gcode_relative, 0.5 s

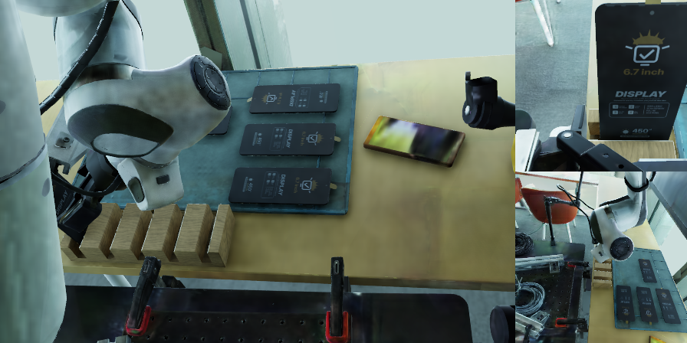R 428 283 108, -5 80 -60, 100 5 -2, 88. Camera -4 -198 714, 61 25 -75, 17 -97 -19

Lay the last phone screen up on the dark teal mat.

G91 G1 X-2.2 Y11.2 Z-1.8 A1.4 B-0.1 C-0.1 S88.2
